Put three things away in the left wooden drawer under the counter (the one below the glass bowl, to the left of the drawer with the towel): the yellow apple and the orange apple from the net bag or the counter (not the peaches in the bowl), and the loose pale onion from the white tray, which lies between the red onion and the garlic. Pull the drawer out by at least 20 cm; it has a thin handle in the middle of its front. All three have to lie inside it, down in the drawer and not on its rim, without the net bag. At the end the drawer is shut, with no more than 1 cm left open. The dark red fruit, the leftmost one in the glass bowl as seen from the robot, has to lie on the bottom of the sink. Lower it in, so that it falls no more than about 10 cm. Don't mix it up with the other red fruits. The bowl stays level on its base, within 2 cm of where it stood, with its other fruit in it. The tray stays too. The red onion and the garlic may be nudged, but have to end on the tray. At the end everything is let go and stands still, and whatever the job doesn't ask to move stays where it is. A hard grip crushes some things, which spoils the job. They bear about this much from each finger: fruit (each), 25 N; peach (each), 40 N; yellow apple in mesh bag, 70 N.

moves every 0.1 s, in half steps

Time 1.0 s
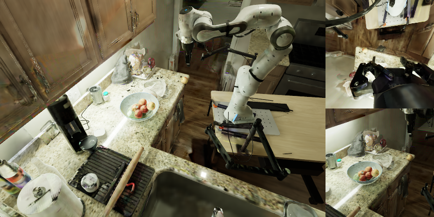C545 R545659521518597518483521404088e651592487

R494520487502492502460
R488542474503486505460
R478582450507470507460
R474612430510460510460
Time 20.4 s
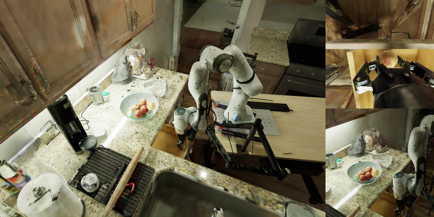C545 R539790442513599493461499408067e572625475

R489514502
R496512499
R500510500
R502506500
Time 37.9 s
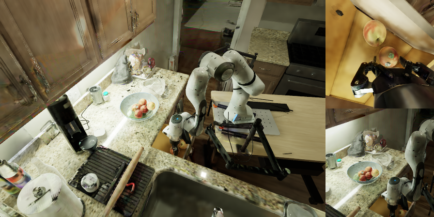C545 R521790431500600500513500401083e573629465

R504398501
R510354504497500495500
R521314508495500491500
R526288513492500488500
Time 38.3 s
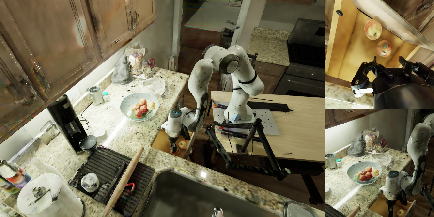C545 R518774428499600498512498401081e579619470

R530280526492500488500
R533280534490498488500
R529298566492500490500
R523316591493502495500
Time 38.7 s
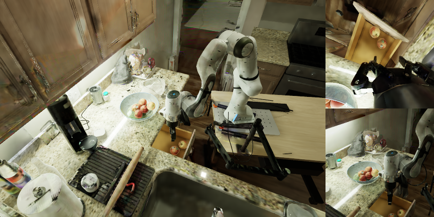C545 R516743432502600493509493401081e595604479

R509356632498504500500
R501392658499508504500
R493432677503510507500
R488460687503512507500
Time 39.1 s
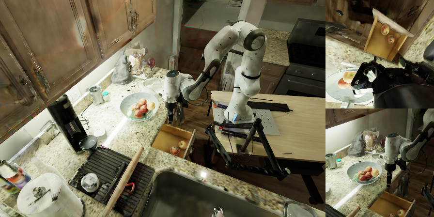C545 R511726455497600494503494400081e608596485

R484476686505512509500
R480482685504512511500
R474482682504512513500
R470482682506510513500
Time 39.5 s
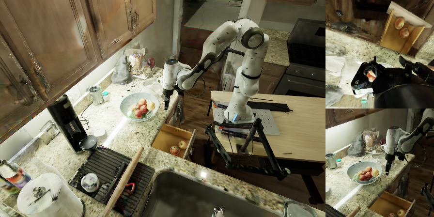C545 R505723483491600497494497400081e611595490

R468480683508510514500
R464480683508510514500
R460478680508510514500
R454480681508510514500
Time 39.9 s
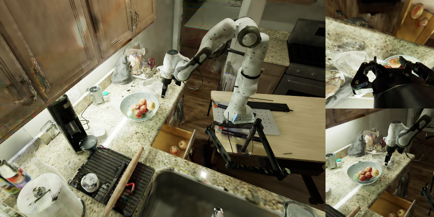C545 R500719512484599503485500401081e611595495

R448486682508510514500
R444490683506510513500
R438508678506510511500
R435522671504510511500
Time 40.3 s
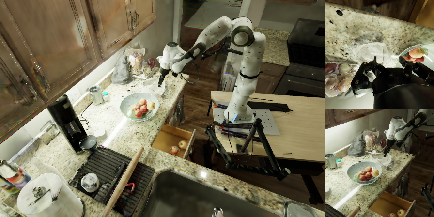C545 R494716539477597509476503403081e606598500

R434562635503506507500
R432596600
R434622564
R438632542
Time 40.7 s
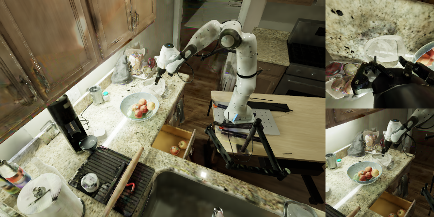C545 R487727555476596512473505404081e595605507

R447616527496496501500
R456594519495496503500
R471562503495496503500
R484538489495496503500
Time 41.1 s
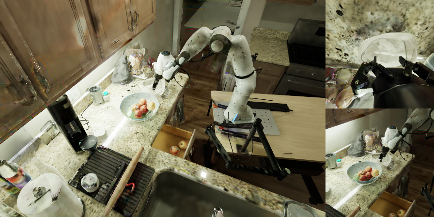C545 R482740557476596512473505404081e585612511

R496518475496496501500
R504508466
R509504461
R515504458
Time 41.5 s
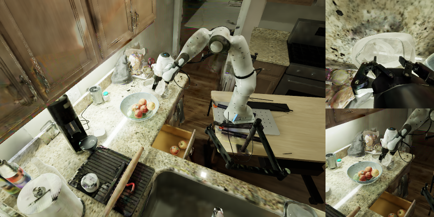C545 R481743554475596512475505403081e584613510

R518502467
R519500475
R519496485
R518494489
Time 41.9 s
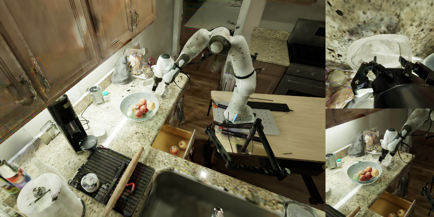C545 R481744552475596511475505403081e584613510

R518492491
R518492491
R516494491
R512494492
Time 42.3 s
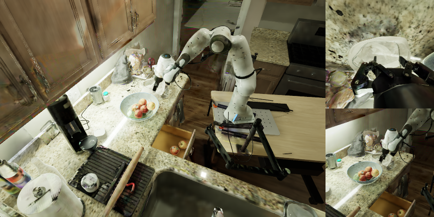C545 R483743551475596511474504403081e585612509

R505498495
hold
hold
R498502502
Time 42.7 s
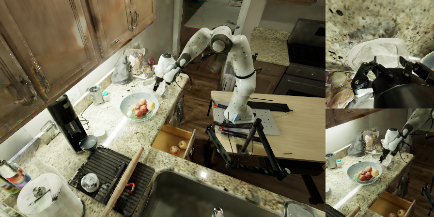C545 R484743550475596510474503403081e586612509

R497502504
R497502504
R498502502
R496502501
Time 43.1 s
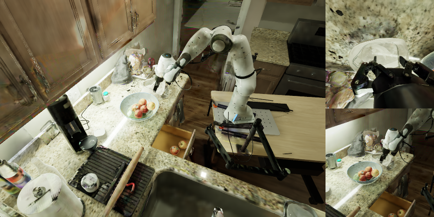C545 R484743550475596510475503403081e586612509

R496502501
R496502501
R496502501
R496502501500500502460
R496504501500500502460
R509520506500500500460
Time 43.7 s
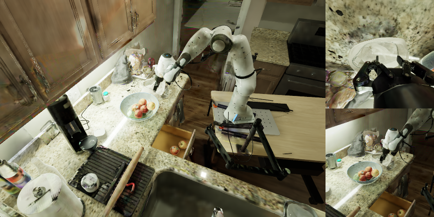C545 R484742550474596510475503403064e585612510

R523540510500500500460
R532558512500500500460
R538568513500500500460
R529562507500500500460
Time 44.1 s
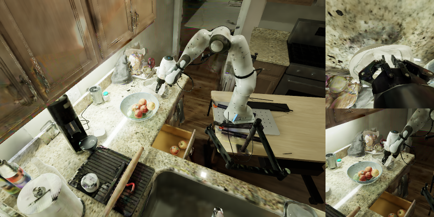C545 R488749552474596510475503403025e584614511

R518550503500500500470
R512534492500500500480
R509522485500500500489
R514512476
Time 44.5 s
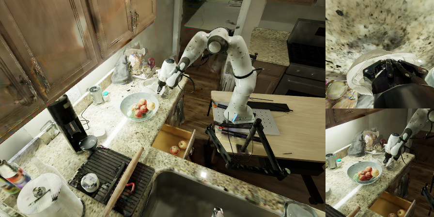C545 R489754552474596510475503403000e582616513

R520510469
R527510462
R532510455
R532510459
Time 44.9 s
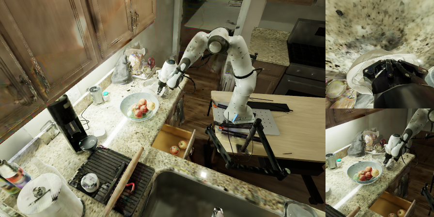C545 R489754550472595511476504403000e583615512

R530510467
R527510476499504496500
R525510482499504496500
R523510486
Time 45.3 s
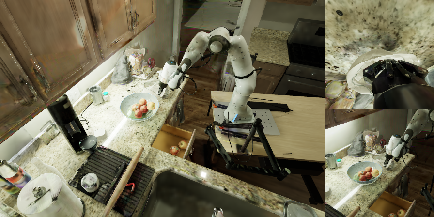C545 R491754547473596510475503403000e583614511

R518510491
R513508496
R510508500
R508508501
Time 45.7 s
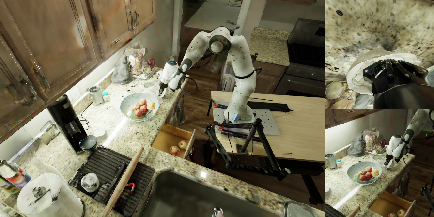C545 R492754546473596510475503403000e584613510

R506508503
R506508503
R506508503
R506508503
R506508503
R506508503
R506508503
R506508503
R506508503
R506486503500500498540
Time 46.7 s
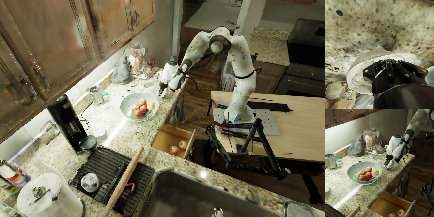C545 R492754546473596510474503403001e584613510

R506462503500500498540
R499416508498502498540
R488372512498504500540
R473326528499510506540
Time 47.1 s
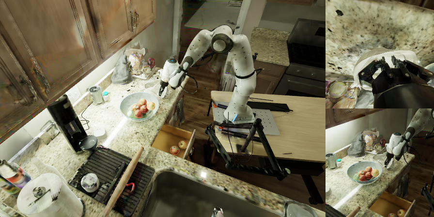C545 R494748546476596510473503404035e588610508

R464296542499514508540
R457300574498524512540
R450316601496532513539
R444364636493542517530
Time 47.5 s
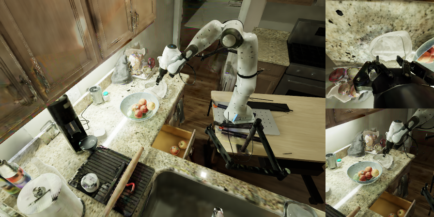C545 R490723555473596511461499408072e598603506

R439406662490550521521
R434440681490556521512
R428458690490558521500
R419468693490558523500
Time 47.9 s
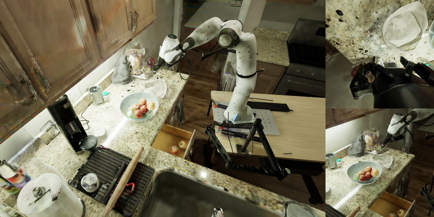C545 R487715579468593515437490423088e596605511

R413468694490558523500
R411478694490556523500
R409486695490554523500
R410510677492546521500
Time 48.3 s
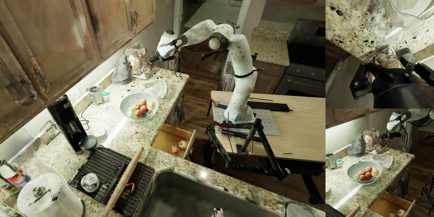C545 R480714604464591520419480445088e587615520

R410532663493538517500
R419538626496526513500
R428536599498518512500
R442514567500510510500
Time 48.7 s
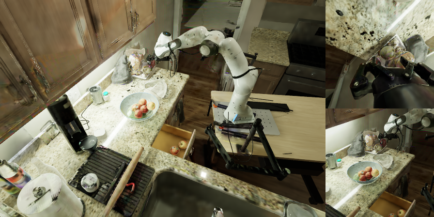C545 R473723619464590523412475458088e580628528

R456492545501504508500
R466476533501502506500
R473468528
R479468525
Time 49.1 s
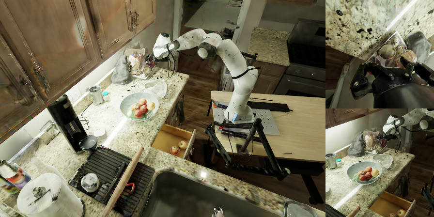C545 R470724621463590523412474460088e577632530

R482470523
R484476522
R487482516
R488490508
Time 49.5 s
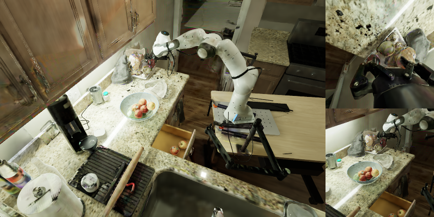C545 R469721624462589524412473460088e577633531

R491496503
R494498497
R499500496
R501500496
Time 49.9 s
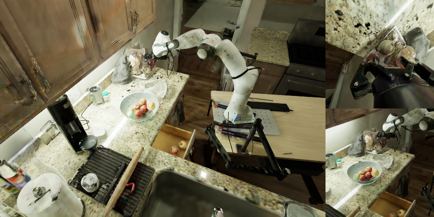C545 R468721624461589524412473460088e577634532

R501498496
R501498496
R503498496
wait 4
R494518497
R485538495498500498500
R470566497497500495500
R459590501497500493500
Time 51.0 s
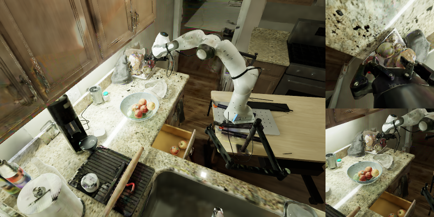C545 R467725622462590522412473460088e576637532

R453592512
R454584520
R457572523
R461560524
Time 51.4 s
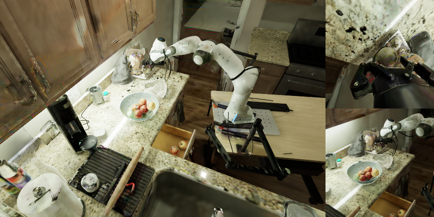C545 R462737623464591520412474460088e572648535

R467550525
R471544525
R478532522
R483520517
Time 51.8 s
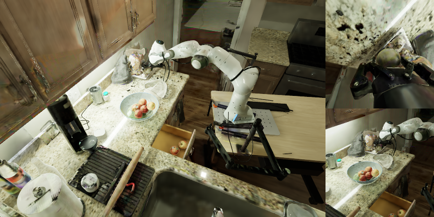C545 R460743625463591520412473460088e571656536

R488510512
R490506508
R493504507
R495506505
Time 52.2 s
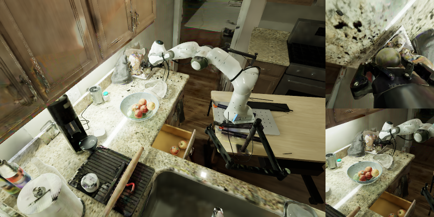C545 R458743626463591521412473460088e571659537

R497506506
R499506504
R500504502
hold
